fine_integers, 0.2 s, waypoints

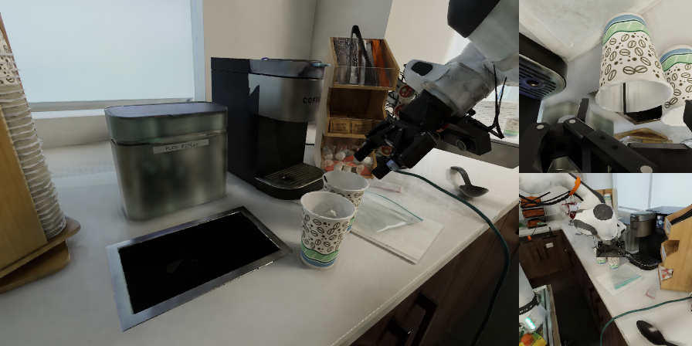R 506 51 142, 35 53 -77, -82 57 1, 88. Camera 257 490 321, 73 -54 -41, -57 -82 5
50570,5098,14180,-11585,22130,4354,8776

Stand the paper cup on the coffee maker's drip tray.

49638,4602,10508,-10497,20298,5150,8820
